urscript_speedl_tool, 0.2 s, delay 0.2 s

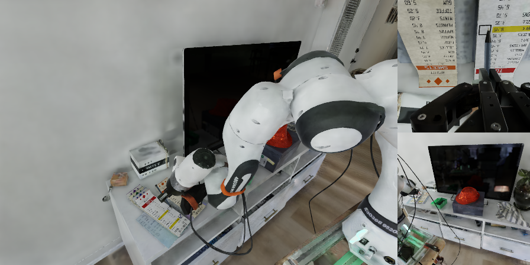R -108 655 541, -43 86 29, -59 -2 -81, 7. Camera 731, 3 53 85, 100 -5 0

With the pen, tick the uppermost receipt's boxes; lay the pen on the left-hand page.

speedl(in_tool([0.014, 0.002, 0.030, 0.00, 0.01, 0.00]), a=5)
rq_move(255)
